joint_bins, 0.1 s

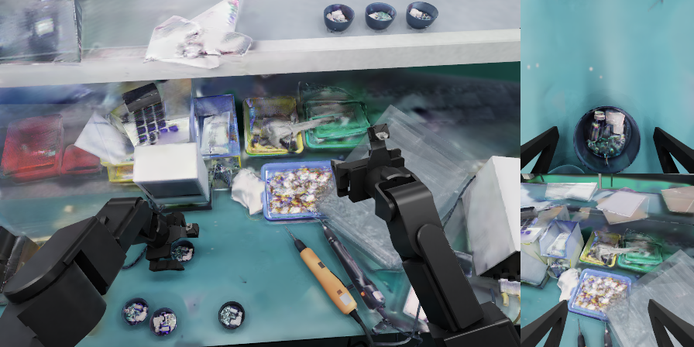R joints -18 22 16 -104 -25 -8 53, 519 -196 336, 84 21 -49, 24 -97 -1, 79. L joints 49 -15 -68 23 -20 -58 20, 476 186 38, -4 -42 -91, -100 8 0, 92. Camera 111 13 940, 54 -4 -84, -7 -100 0

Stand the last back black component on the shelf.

141 132 127 129 125 135 112 203 127 127 130 131 129 128 124 234
